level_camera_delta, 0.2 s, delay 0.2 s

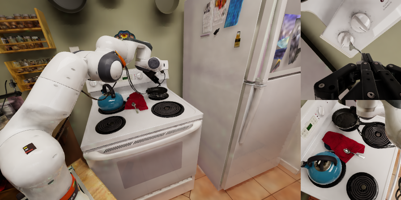R 52 210 1087, 12 27 95, -68 -68 28, 3. Camera 462, -4 43 90, 100 9 0

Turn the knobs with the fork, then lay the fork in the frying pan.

R499510492498500499497
